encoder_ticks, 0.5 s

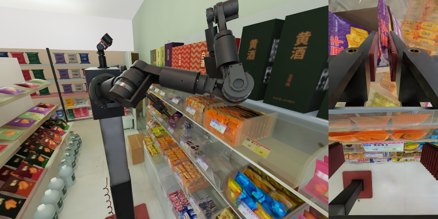R joints -46 28 119 -113 90 143 54, 446 -430 517, 30 -1 -95, -4 -100 -1, 86. L joints 81 42 -44 -106 1 26 -26, 508 304 136, 58 -44 -68, -81 -36 -46, 11. Camera -44 -915 700, 35 87 -34, 93 -38 0
1522,2362,3399,762,3070,3677,2662,86,2967,2521,1552,845,2059,2345,1756,11

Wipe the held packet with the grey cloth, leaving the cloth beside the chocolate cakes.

1522,2362,3399,762,3070,3677,2662,86,2967,2521,1553,845,2058,2344,1756,0
